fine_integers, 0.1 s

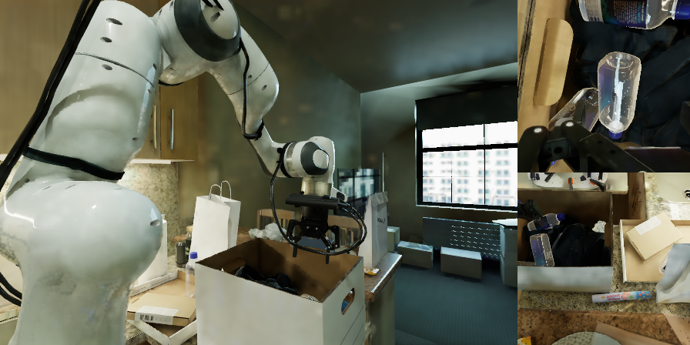R 536 -56 265, -20 2 -98, -19 98 6, 88. Camera -106 -354 514, 80 59 0, 59 -80 -1
53634,-5556,26501,2908,-29313,-642,8787

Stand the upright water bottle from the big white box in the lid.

56000,-5188,22854,3040,-29307,-820,8787
